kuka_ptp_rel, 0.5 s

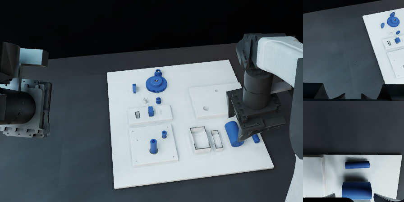R joints -6 105 75 -59 9 84, 331 -270 50, 1 -16 -99, -100 1 -1, 72. L joints -16 73 67 -46 0 0, 297 169 178, 59 -16 -79, -26 -97 0, 30. Camera -112 -3 708, 64 -9 -76, -15 -99 -2

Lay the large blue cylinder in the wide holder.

R: PTP_REL {A1 0.00, A2 -0.05, A3 -0.36, A4 0.30, A5 0.00, A6 0.00}
R: GRIP(74.0)
L: GRIP(29.6)
